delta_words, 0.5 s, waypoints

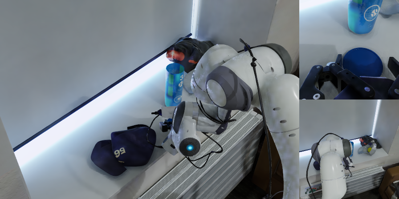R 117 1066 1063, -5 50 86, 100 -1 6, 88. Camera 1081, 0 66 75, 100 0 0

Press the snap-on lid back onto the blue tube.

R left 4 down 8 away 5 tipaway 0
